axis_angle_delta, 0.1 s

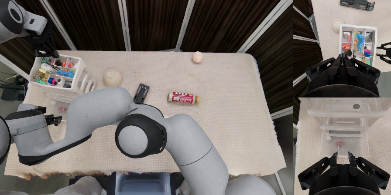R 343 429 73, 43 -7 -90, -17 -98 0, 36. L 588 378 255, 0 -14 -99, -98 19 -3, 1. Camera 141 -28 843, 37 -1 -93, -2 -100 0

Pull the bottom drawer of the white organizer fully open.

right position: -2.3 -0.2 -0.7; rotation: 0.17 0.79 -0.58 2.5; gripper: 3.6
left position: -0.8 -0.2 -2.9; rotation: -0.26 0.83 -0.49 1.7; gripper: 0.0
